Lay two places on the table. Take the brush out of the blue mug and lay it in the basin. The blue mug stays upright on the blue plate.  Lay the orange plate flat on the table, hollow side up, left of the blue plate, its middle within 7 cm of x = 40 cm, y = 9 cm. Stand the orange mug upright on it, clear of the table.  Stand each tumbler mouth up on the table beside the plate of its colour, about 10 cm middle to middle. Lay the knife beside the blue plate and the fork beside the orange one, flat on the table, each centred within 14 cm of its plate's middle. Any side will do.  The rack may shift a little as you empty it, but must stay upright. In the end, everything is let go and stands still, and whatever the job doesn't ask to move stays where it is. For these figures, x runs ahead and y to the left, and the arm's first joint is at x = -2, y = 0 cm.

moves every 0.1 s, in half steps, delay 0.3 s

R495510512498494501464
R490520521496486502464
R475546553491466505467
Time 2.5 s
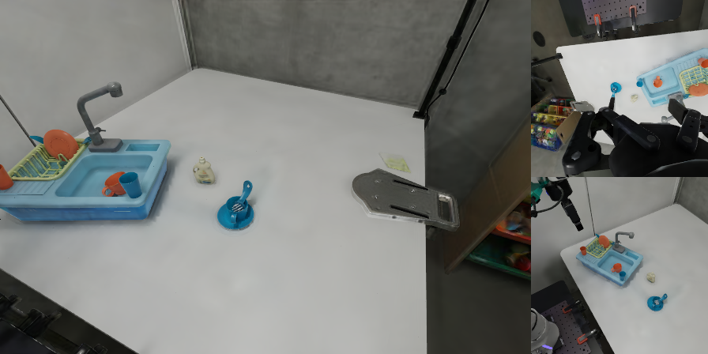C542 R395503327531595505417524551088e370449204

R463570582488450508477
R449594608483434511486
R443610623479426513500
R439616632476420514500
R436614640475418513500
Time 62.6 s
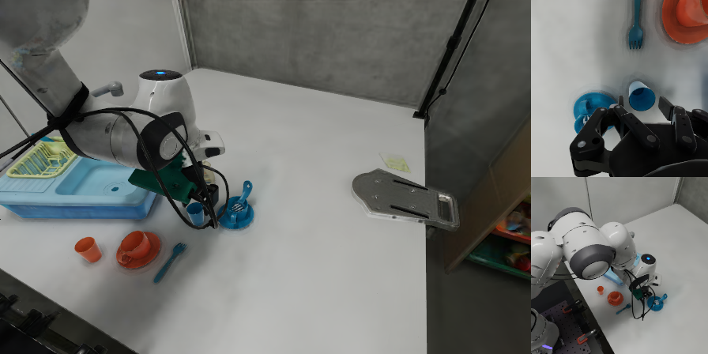C542 R456631365500600503409499541062e430476295

R601420505538540474500
R615448511542544472500
R600488517537538475500
R581516524528532479500
R548534525518520487500
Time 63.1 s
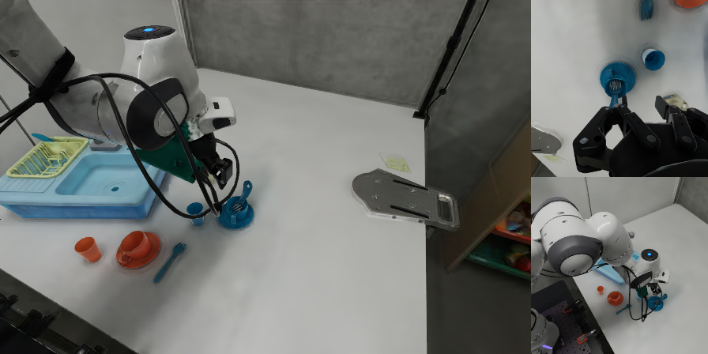C542 R472611369513597520416500554052e427466288

R527540527510512493500
R514528524504506496500
R510516520503506496500
R508504516
R506500512
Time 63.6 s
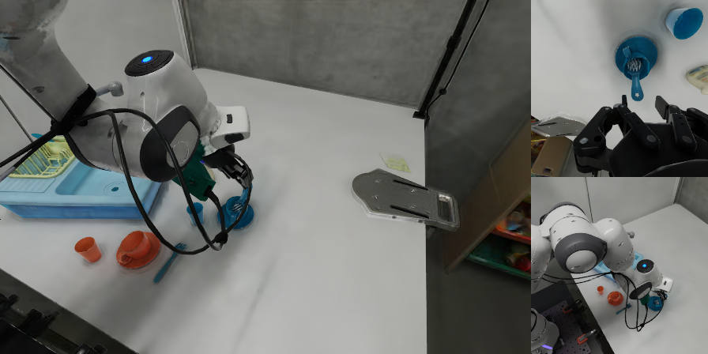C542 R485613371526591531424499565052e426470293

R503500510
R502500508
R501502506
R501502506
R502502504
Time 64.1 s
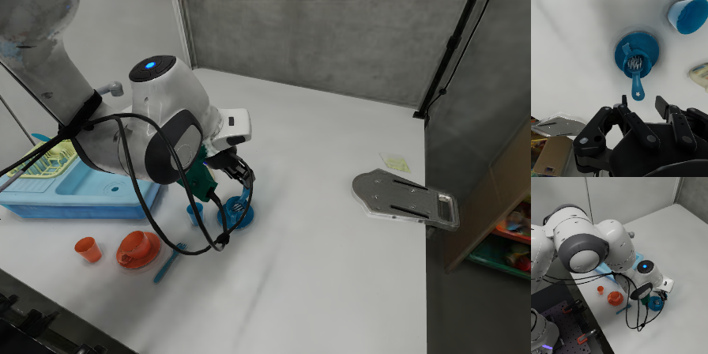C542 R486614372528591532425500567052e426472295

hold
hold
hold
hold
hold
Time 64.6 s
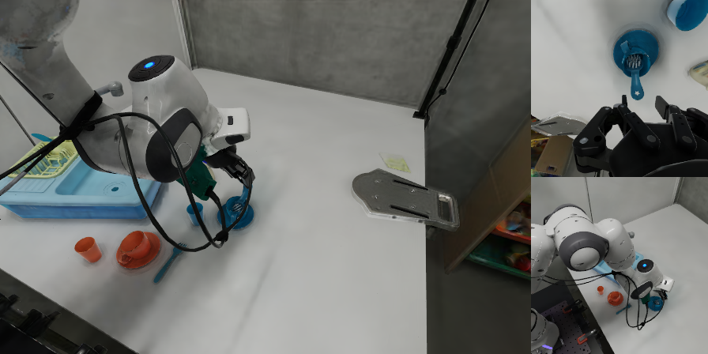C542 R486614373529590532426500567052e425473296

hold
R501502502501492502500
R502504504501486502500
R509520513500474500500
R517536520500466500500
R522552525500470500500
R524562530500476500500
R518554527500484500500
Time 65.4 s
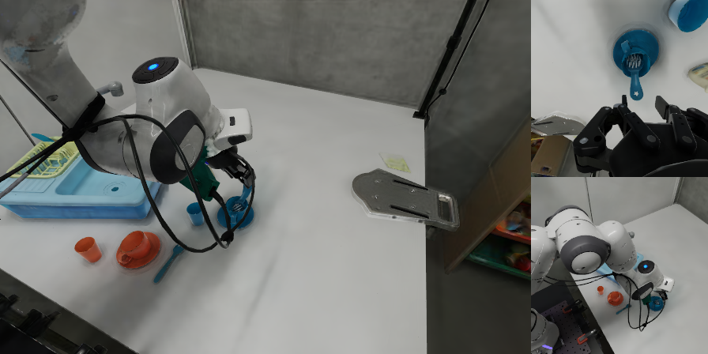C542 R486615374527591533423500563052e428474295

R511540526502488499500
R504522521502490499500
R503508514502492499500
R502500508502492499500
R501498506502492499500
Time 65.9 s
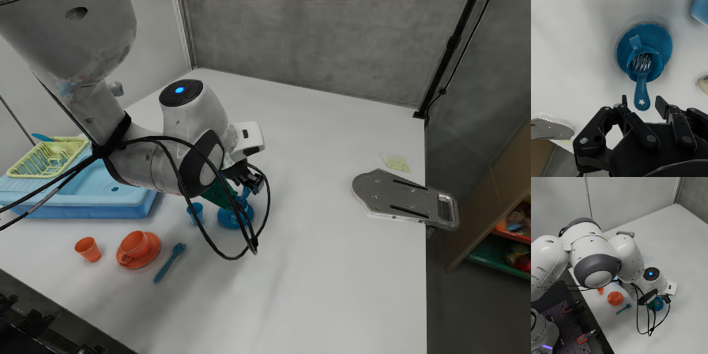C542 R489624377523591534417500556052e436482296

R500498504500492500500
R499498503500492500500
hold
hold
hold
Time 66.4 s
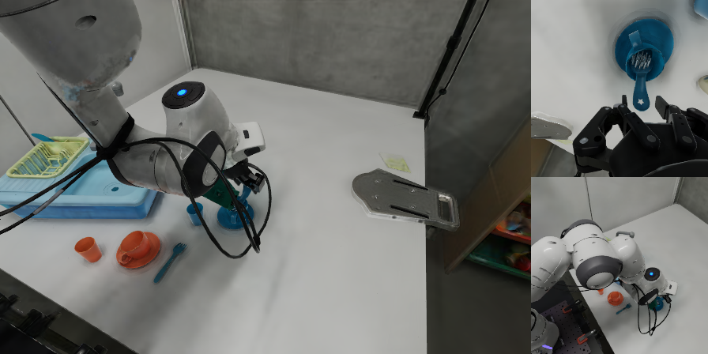C542 R489625378523591535416500555052e437484296

hold
hold
hold
hold
hold
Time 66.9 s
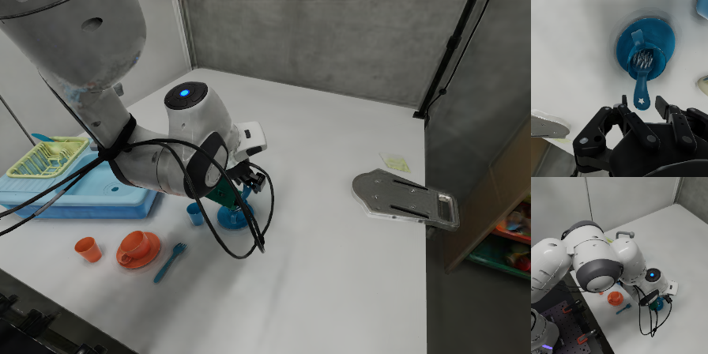C542 R489624378522591536415500553052e438484295

hold
R500502500500502500460
R500502500500502500460
R500502500500502500460
R502500499500502500460
R502500499500502500470
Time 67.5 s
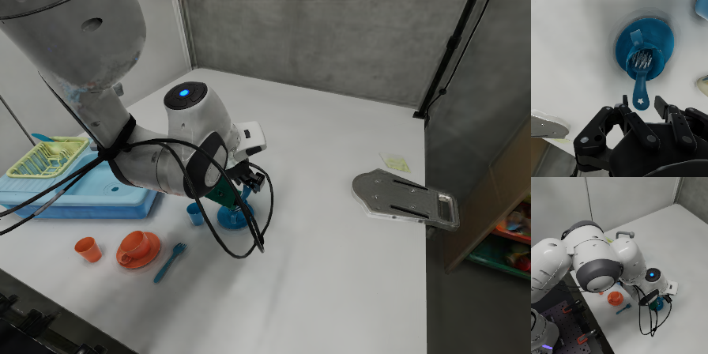C542 R489624378522591536415500553045e438484295

R502500499500502500474
R500494500500502500474
R499490498500502500474
R498468496
R496446493
R495410491
R493384486
R471368479492504506490
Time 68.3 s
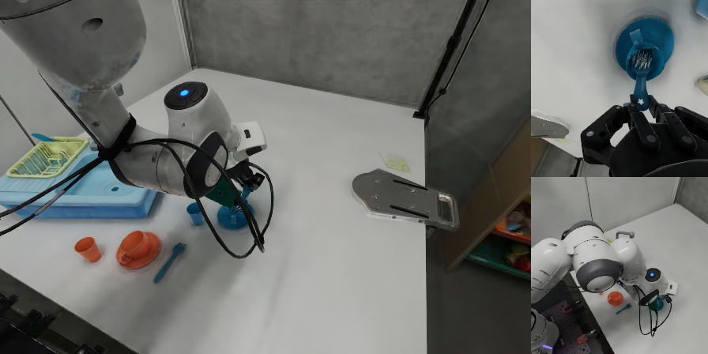C542 R489624379522590536415500553026e438483295

R452362472488506513490
R412374473476512523490
R382390475469520531490
R348418478461524538490
R328440484456528542490
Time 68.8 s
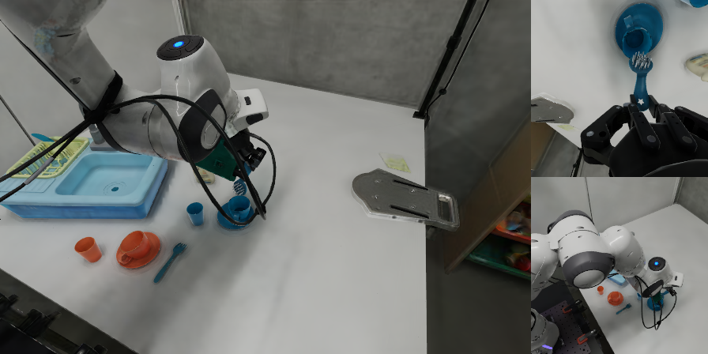C542 R489607381522591534416500554026e434472289

R321466492456528542490
R324482502455530540490
R329498508462526535490
R334508512468524530490
R337524515474520524490
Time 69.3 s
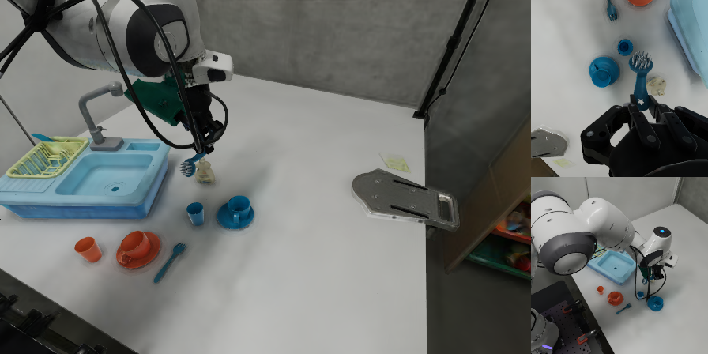C542 R461595380501600508425496566026e424461285

R338534517477518521490
R339544514480516519490
R341550513480516519490
R352560510481514516490
R363566509483514515490
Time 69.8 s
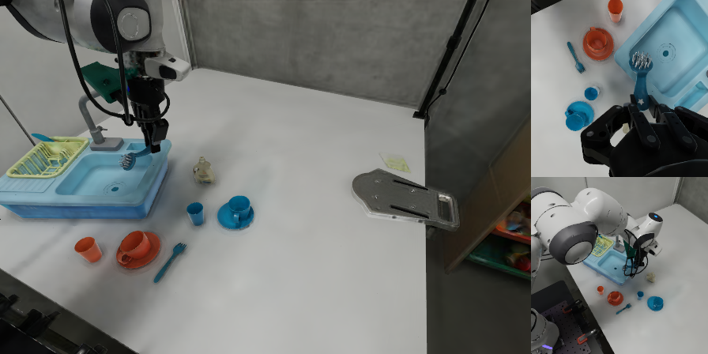C542 R429597381484598489434497575026e419464291

R398580507487512513490
R427590506489510510490
R462594508495508507490
R483596511497508504490
R494582514501508502490
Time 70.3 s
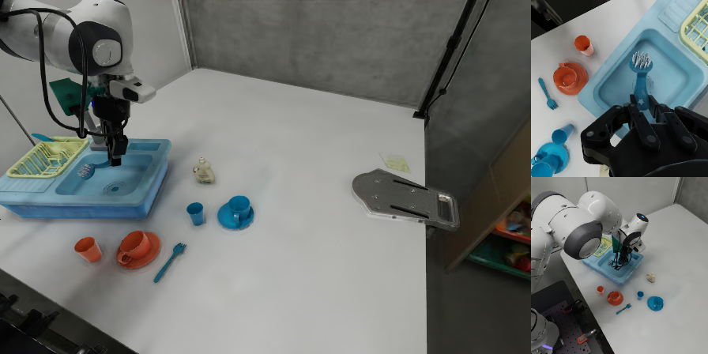C542 R403609382475595481438500579026e415472299

R498568514500506500490
R500546513
R500528513
R501514511
R501506511
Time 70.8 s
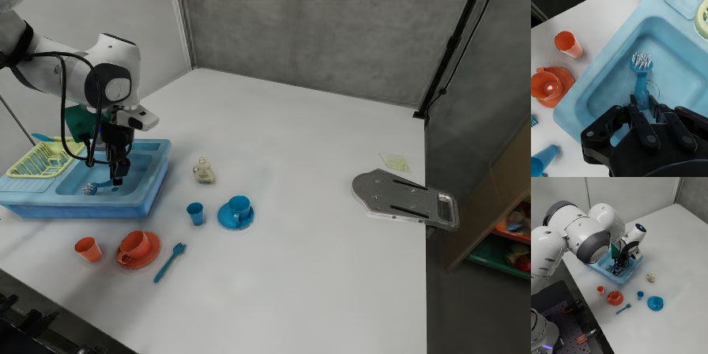C542 R400625381472593478440500580026e417482306

R502502508
R503502505
R502504504
R502504504
R502504504
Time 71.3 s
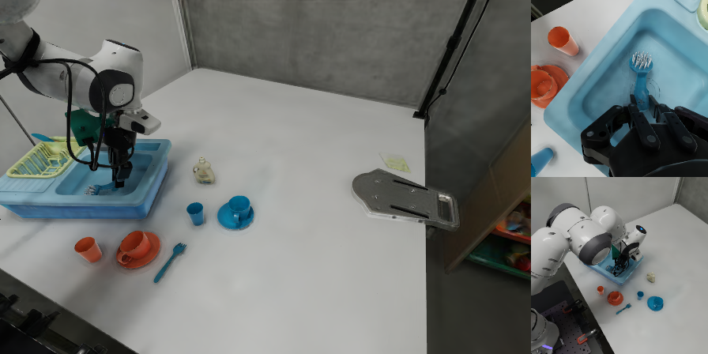C542 R400627382471593479440500580026e417485307

hold
hold
hold
hold
hold
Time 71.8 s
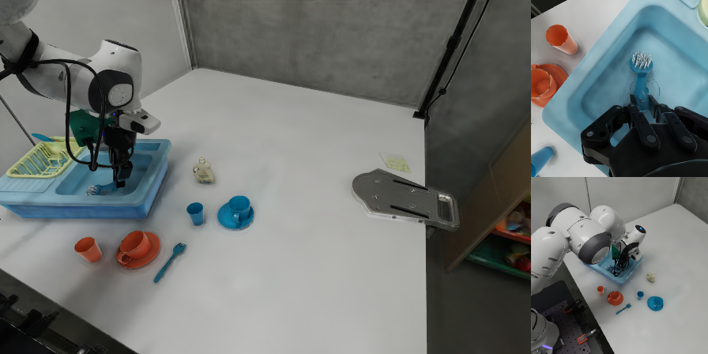C542 R400627383472594479441500580026e416485307

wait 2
R499498498501500502514
R499498498501500502513
R499498498501500502513
R499498498501500502506
R499488498
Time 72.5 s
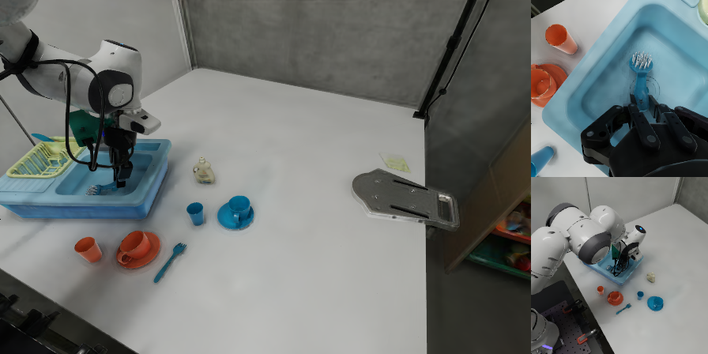C542 R400627383473594479441500581030e416485307

R502476499
R505440502
R509406504
R506372504503494501500
R498352496503486501500
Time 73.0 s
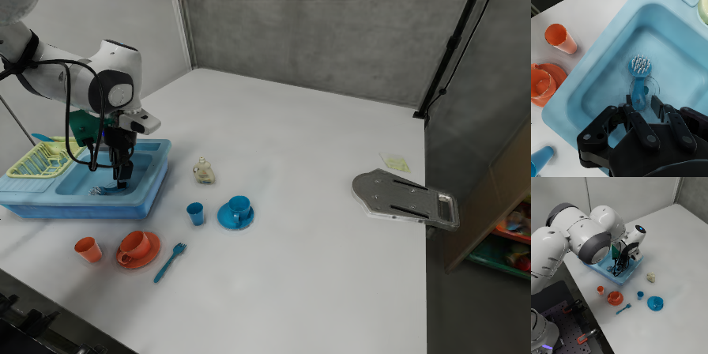C542 R400627383473594480441500581039e416484307

R470358489512460501500
R444374479520436499500
R414404476528410497500
R397426478535394494500
R389448493543384492500
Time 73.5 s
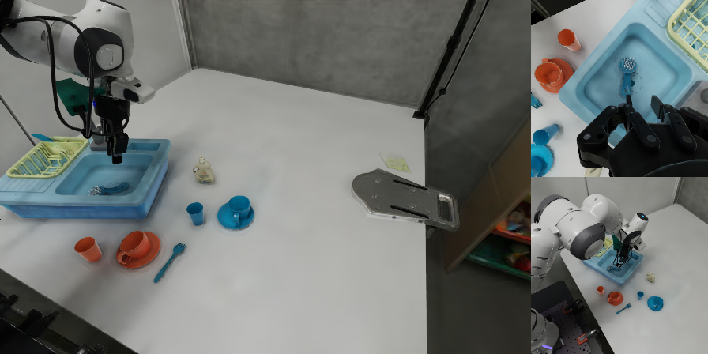C542 R399608389475595484434495575039e414475302

R388460505546380490500
R389470516548378489500
R393474527549376491500
R396480537549376491500
R396484543549376491500
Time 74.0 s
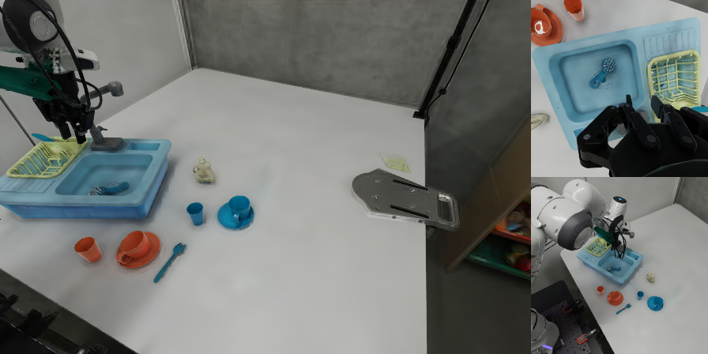C542 R377597392484599495403485517039e407466297

R396492552549378491500
R392502561547378492500
R393516568546380493500
R394524578546380494500
R409540582540398495500
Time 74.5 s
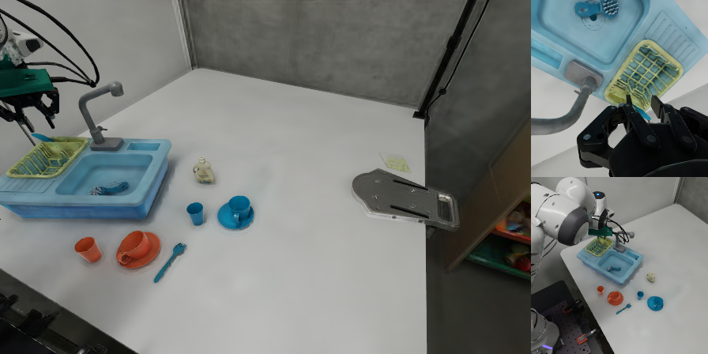C542 R355593399485598516419497441039e404467298

R422552580535416498500
R448552566524446499500
R466546553515468499500
R482526540509482500500
R491508531508488498500
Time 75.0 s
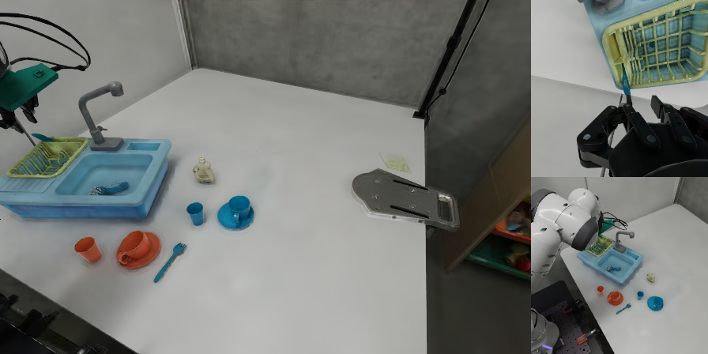C542 R337598408474593526471518406039e404477306

R497498526506492499500
R499494521505494497500
R499494516505494497500
R498496514505494497500
R498498510
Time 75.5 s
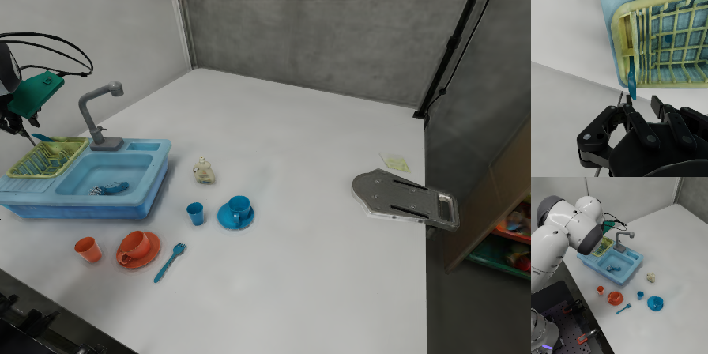C542 R334604412471592527479521405039e404485310

R499500507
hold
hold
hold
hold
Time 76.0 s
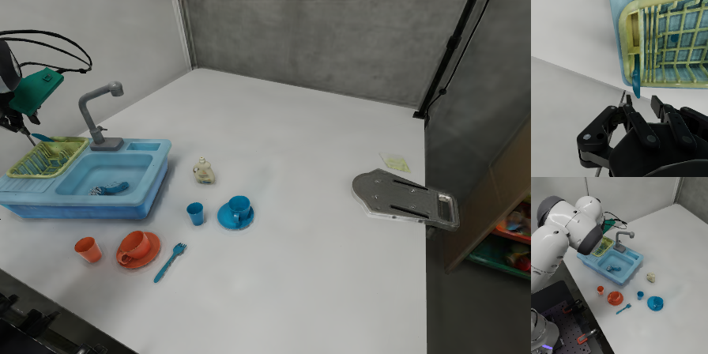C542 R334603414471592528482524405039e404486311

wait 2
R498506501
R496514502
R491532509
R488548515499500498500
R487556518
R486558521
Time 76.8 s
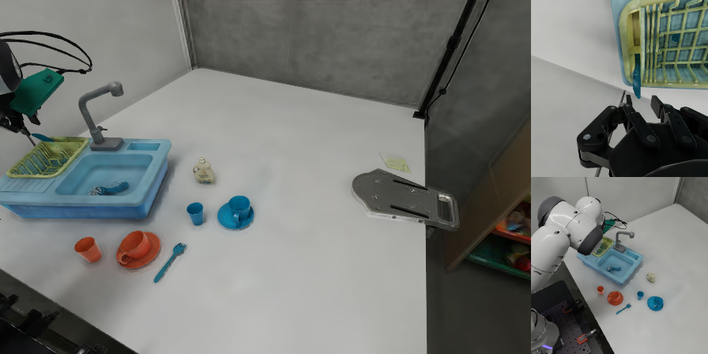C542 R333604414471591528482524404039e404487311

R489544519
R496530518
R501514515
R504506512
R506502508
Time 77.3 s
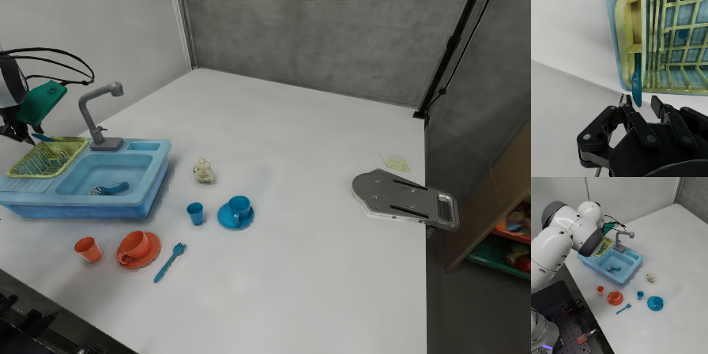C542 R330612415471592527483523404039e401493314

R504502504
R505502502
R505504502
R505502502
hold
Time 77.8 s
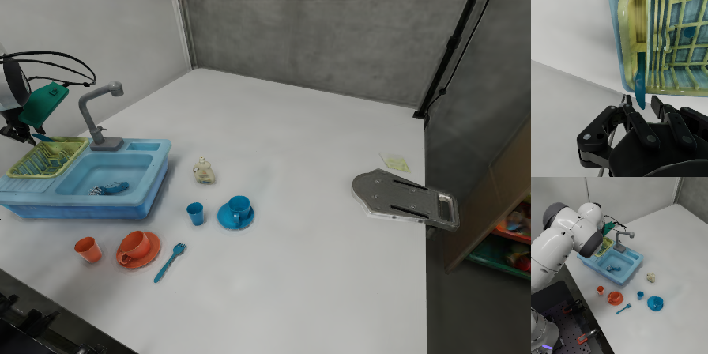C542 R330613417471592527482523404039e400495315

hold
hold
hold
hold
R500500500500498500461
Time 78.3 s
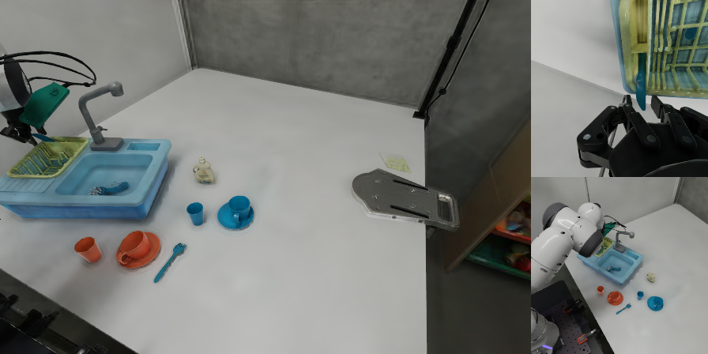C542 R330614417472592528483524404039e400495315

R500500500500498500461
R500500500500498500464
R502500499500498500473
R499500498500500500483
R499500498498500501485
R497494499498500501485
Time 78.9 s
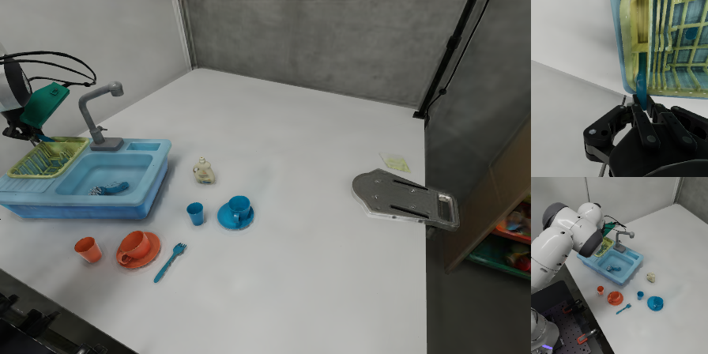C542 R330614417472592528483524404016e400495315

R496490497498500501485
R492468497
R487446497
R488412495
R494386492
R515370481493506499490
R532364470490508498490
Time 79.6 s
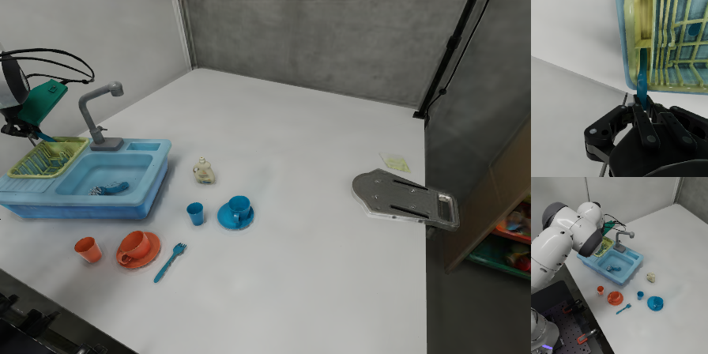C542 R329611418471591529483525405015e400494314

R579372451485522496490
R616386432478532496490
R657404416472546494490
R680416404469556496490
R695430397468562494490
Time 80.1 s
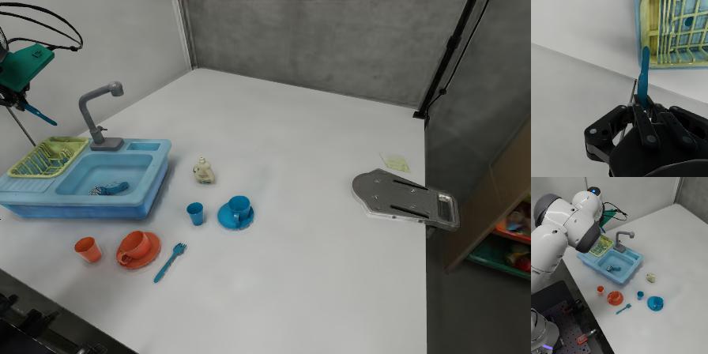C542 R332588421471591530478524406014e403482309

R696440392468564494490
R694450391468564494490
R687458392469564496490
R686472395469564496490
R687484399470566497490
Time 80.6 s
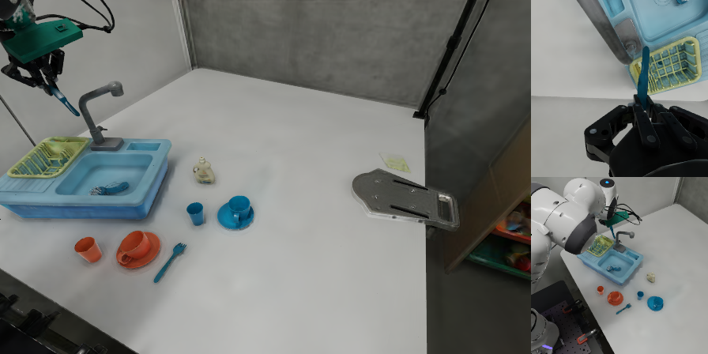C542 R367575412482596524448511416014e412465295

R687496404470566497490
R684502407470564497490
R679516410472562498490
R672524415475560499490
R667538422476556501490
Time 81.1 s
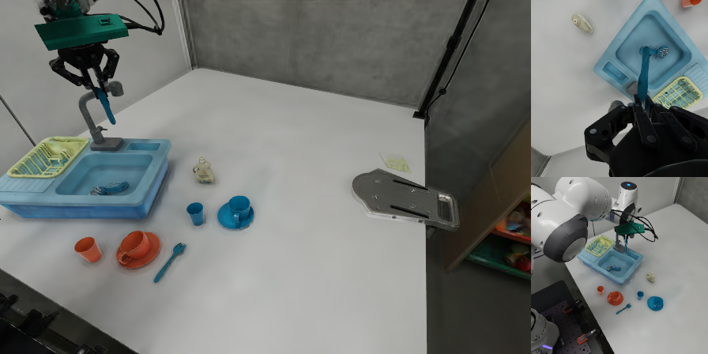C542 R406572399492599512419500441014e417457283

R663548429476554501490
R659560438477554503490
R655574448477552503490
R652592455479552504490
R650606460479550502490
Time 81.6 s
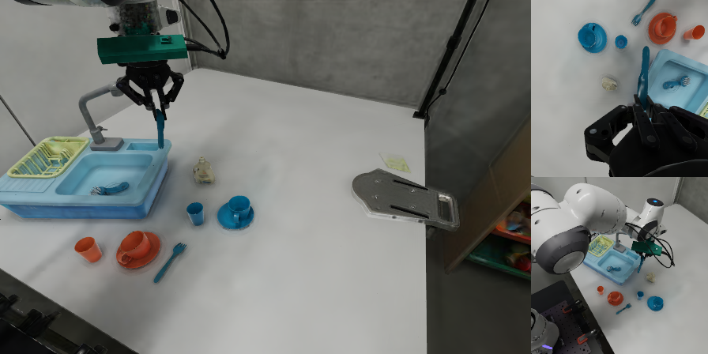C542 R443579384497600499404497472014e424458281

R647620462479550502490
R646626464477550503490
R641634469477552503490
R640640472478552500490
R625648477480548501490
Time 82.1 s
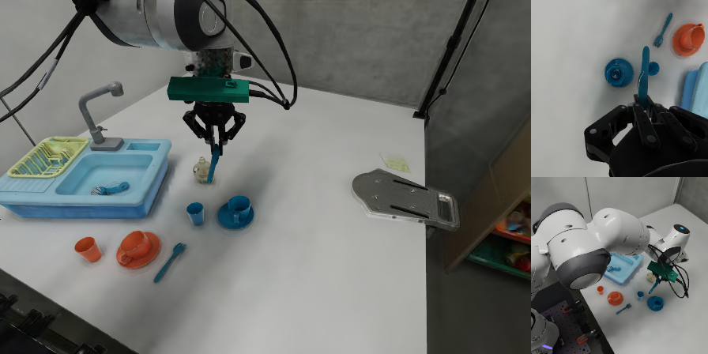C542 R475596373496599489400496504014e435470286

R612652482480544501490
R580644493486536503490
R555634502490528503490
R525608510493520504490
R506584512496514504490
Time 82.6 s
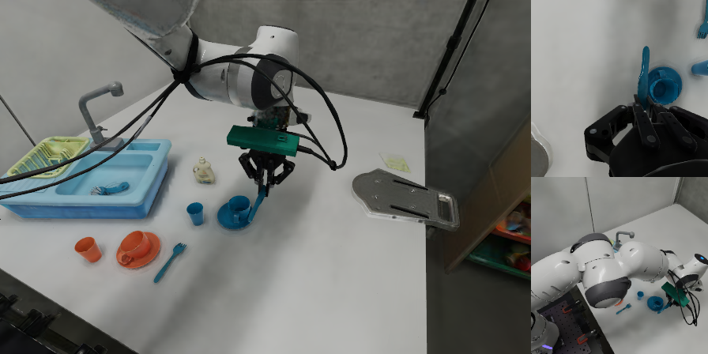C542 R501621364493597478405500531014e446494293

R496554513497510504490
R492530511497508504490
R488514508497508504490
R487504505496508504490
R486502503496506504490
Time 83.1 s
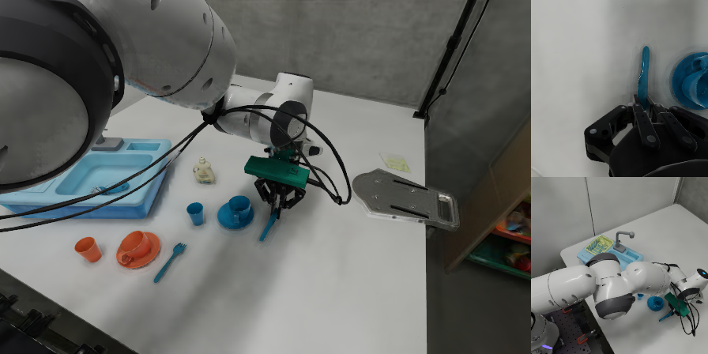C542 R507639364491597477407500538014e450514296

R485502501496506504490
R484504499497506504490
R484506499497506504490
R488504499
R494502501
